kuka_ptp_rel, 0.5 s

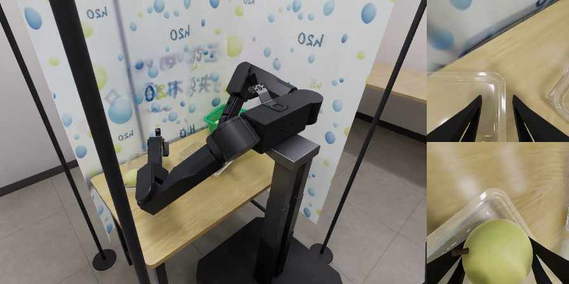R joints 87 174 -44 -107 -23 12 8, 279 59 42, -13 51 -85, 37 82 44, 77. L joints 34 -41 -39 92 51 -3 -60, 508 224 59, 49 -31 -81, -55 -84 -1, 45. Camera -484 703 864, 63 -53 -56, -65 -76 0

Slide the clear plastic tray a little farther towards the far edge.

R: PTP_REL {A1 -0.06, A2 0.13, A3 0.08, A4 0.19, A5 -0.39, A6 0.04, A7 -0.05}
R: GRIP(92.1)
L: PTP_REL {A1 0.06, A2 0.18, A3 -0.09, A4 -0.45, A5 -0.16, A6 -0.31, A7 0.41}
L: GRIP(27.0)
